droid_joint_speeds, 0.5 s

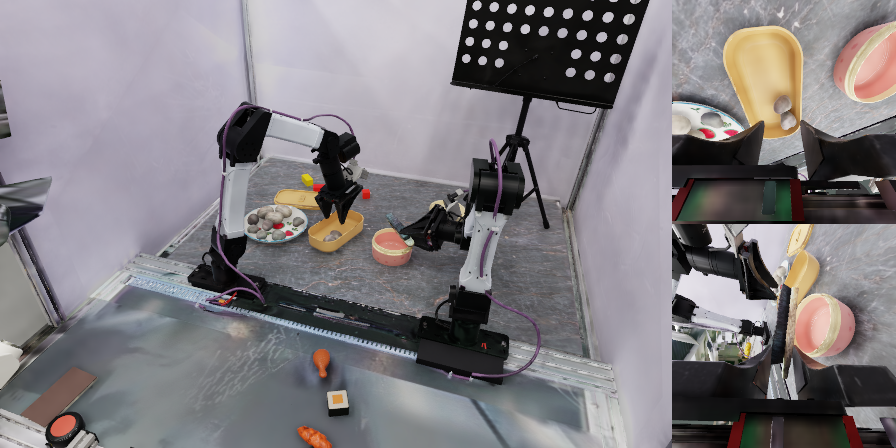R joints 4 91 20 44 -66 41, 246 -119 104, 30 94 -18, 33 -28 -90, 32. L joints -32 104 77 -49 5 -9, 290 99 85, 15 -21 -97, -41 -90 13, 56. Camera -778 -256 817, 79 26 -56, 32 -95 0

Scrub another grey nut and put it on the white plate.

[0.00, 0.00, 0.00, 0.00, 0.00, 0.00, 1.00, 0.04, 0.04, -0.04, 0.04, 0.08, 0.02, 0.46]
